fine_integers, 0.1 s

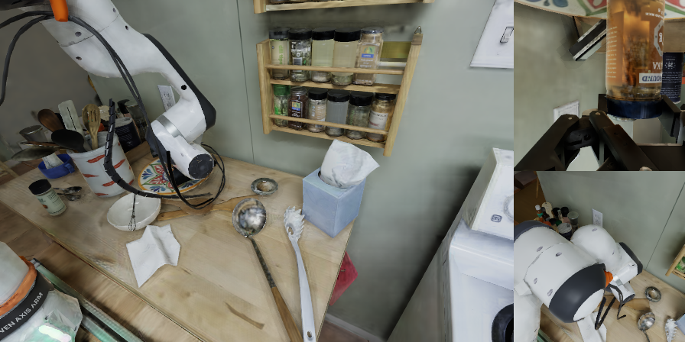R 542 154 112, 44 88 -20, -90 44 0, 52. Camera 32 -528 525, 68 43 -59, 48 -87 -8
54224,15411,11195,-9757,15671,7886,5182

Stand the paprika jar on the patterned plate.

54056,15447,11394,-9731,15675,7888,1186
